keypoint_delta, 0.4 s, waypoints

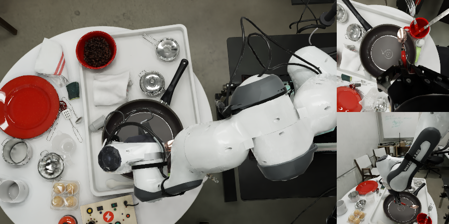R -87 1336 138, 20 97 12, 42 3 -91, 16. Camera 1497, 0 98 22, 100 0 0

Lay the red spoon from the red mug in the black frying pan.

R447587492564473519553471548
